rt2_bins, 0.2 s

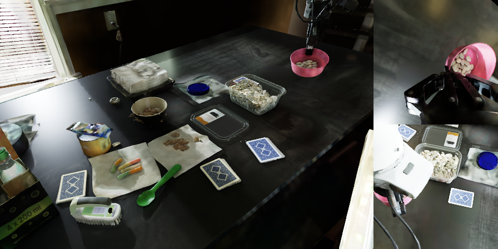R 436 366 147, 1 -4 -100, -96 -26 0, 5. Camera -510 199 490, 63 49 -60, 58 -81 -5

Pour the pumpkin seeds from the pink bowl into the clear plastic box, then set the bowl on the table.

0 121 137 135 132 106 109 255
